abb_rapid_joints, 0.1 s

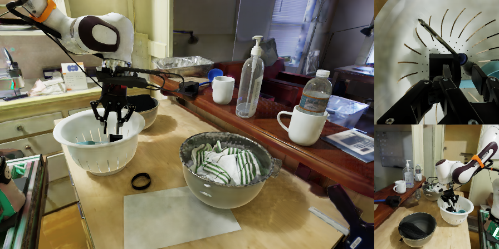R joints 18 -15 -2 -151 -14 118 -65, 331 46 133, -22 -27 -94, -98 3 22, 34. Camera 282 -594 469, 40 80 -45, 90 -43 4
MoveAbsJ [17.7,-15.3,-2.0,-150.8,-14.3,118.3,-65.2], vmax, fine, tool0;
g_MoveTo 34.3;

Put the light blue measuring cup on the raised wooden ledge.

MoveAbsJ [17.3,-13.6,-2.2,-151.3,-14.9,120.1,-64.3], vmax, fine, tool0;
g_MoveTo 34.0;
